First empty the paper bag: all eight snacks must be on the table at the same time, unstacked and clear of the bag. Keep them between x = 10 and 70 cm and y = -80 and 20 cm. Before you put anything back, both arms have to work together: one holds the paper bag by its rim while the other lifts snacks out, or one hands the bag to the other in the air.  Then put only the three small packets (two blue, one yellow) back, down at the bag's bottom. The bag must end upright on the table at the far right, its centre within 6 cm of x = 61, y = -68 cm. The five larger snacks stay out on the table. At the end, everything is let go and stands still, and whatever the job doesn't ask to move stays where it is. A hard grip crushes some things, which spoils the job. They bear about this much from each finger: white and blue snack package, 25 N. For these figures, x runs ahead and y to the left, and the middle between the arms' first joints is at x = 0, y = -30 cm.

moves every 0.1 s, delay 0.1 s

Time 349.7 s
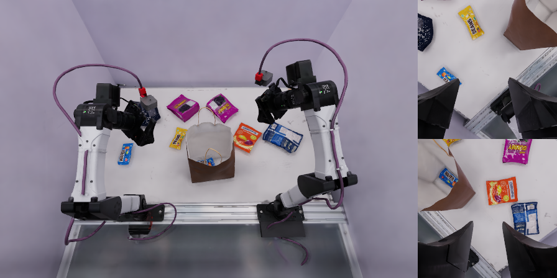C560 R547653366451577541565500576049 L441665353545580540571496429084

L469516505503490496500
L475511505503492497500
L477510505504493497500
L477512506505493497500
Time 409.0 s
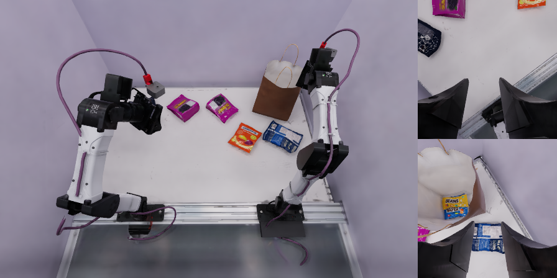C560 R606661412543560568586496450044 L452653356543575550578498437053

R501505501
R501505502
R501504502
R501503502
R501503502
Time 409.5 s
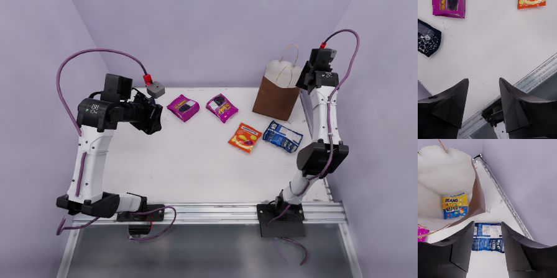C560 R606661412542560568586495450044 L452653356543575550578498437053

R501503502
R501503502
R501503502
R501502502
R501502502
R501502502
R501502501
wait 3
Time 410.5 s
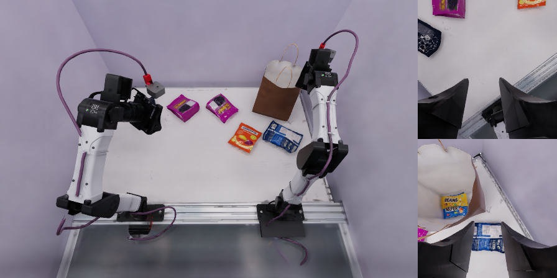C560 R606662412542561567586495450044 L452653356543575550578498437053

hold
hold
hold
hold
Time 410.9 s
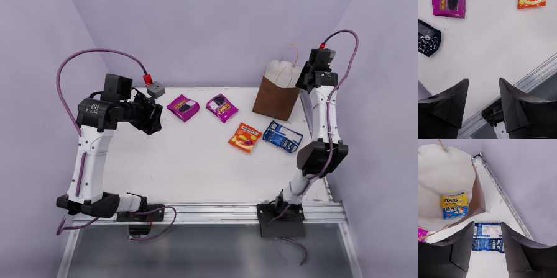C560 R606662412542561567586495450044 L452653356543575550578498437053

done
